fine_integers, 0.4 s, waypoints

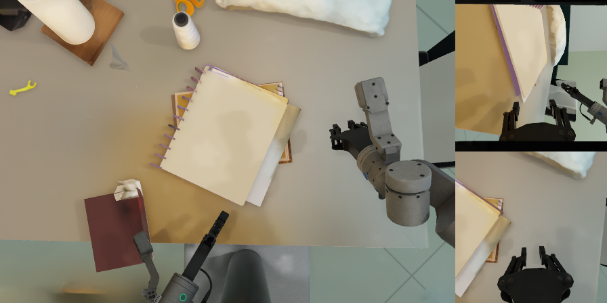R 414 -207 111, 52 11 -85, 22 -98 0, 25. L 217 53 76, 79 -46 -40, 33 -23 92, 60. Camera 295 -4 861, 9 5 -99, 0 -100 -5
41428,-20701,11053,-29490,-3313,-8422,2524,21734,5255,7616,17893,9935,6882,5984

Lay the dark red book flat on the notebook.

41423,-20693,11030,-29486,-3318,-8433,2586,12067,14724,9199,15075,12525,10179,6003
